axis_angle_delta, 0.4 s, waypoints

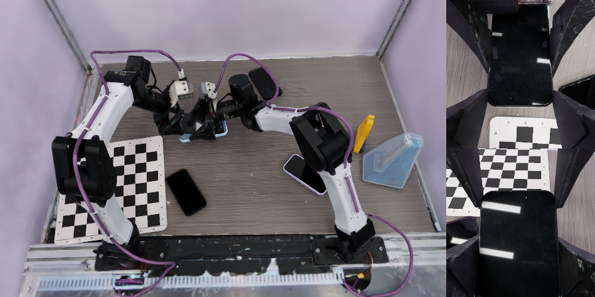R 360 132 121, -17 98 -12, 98 17 -3, 75. L 356 160 160, 12 -70 -70, -98 -17 1, 72. Camera -202 12 948, 50 3 -86, -2 -100 -4

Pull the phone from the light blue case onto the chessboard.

right position: 0.2 -1.6 0.0; rotation: 0.73 -0.37 -0.57 0.5; gripper: 7.3
left position: -0.6 2.0 0.0; rotation: -0.89 0.41 0.20 0.4; gripper: 6.0
